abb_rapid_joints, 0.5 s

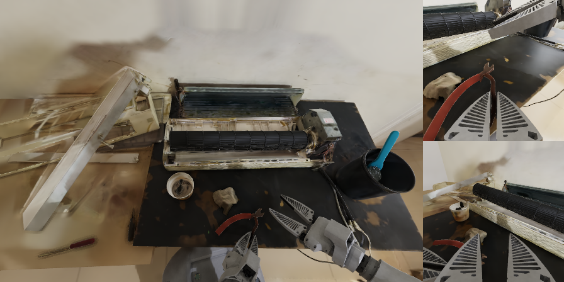R joints -112 -56 20 -120 48 -15 16, 366 -272 155, 78 46 -43, 51 -86 0, 58. L joints 67 16 43 -125 -16 65 1, 289 -164 63, 48 -58 -65, -77 -64 1, 11. Base. Camera 325 8 798, 47 -14 -87, -23 -97 4
T_ROB_R: MoveAbsJ [-112.4,-55.9,20.1,-119.7,47.7,-14.8,16.4], vmax, fine, tool0;
T_ROB_R: g_MoveTo 58.3;
T_ROB_L: MoveAbsJ [67.2,16.2,43.4,-124.5,-16.5,65.2,1.4], vmax, fine, tool0;
T_ROB_L: g_MoveTo 11.1;
Set_base [0.0,0.0,0.0];

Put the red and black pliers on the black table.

T_ROB_R: g_MoveTo 60.2;
T_ROB_L: MoveAbsJ [57.5,5.9,51.3,-107.7,-15.3,64.7,0.9], vmax, fine, tool0;
T_ROB_L: g_MoveTo 0.0;
